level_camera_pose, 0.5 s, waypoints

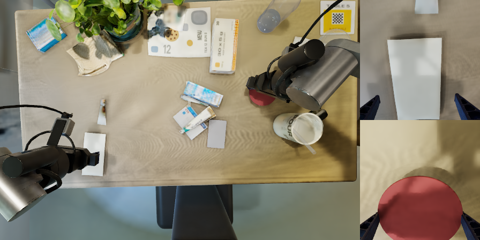R 257 654 61, 1 100 5, 95 0 -32, 89. L -317 621 -129, 1 100 3, 99 -1 -11, 83. Camera 699, -2 100 -5, 100 2 0
R564664265501600505595500468089 L421655218501600503599499489083

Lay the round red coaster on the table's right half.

R564669265502600505595500468049 L421655218501600503599499489084
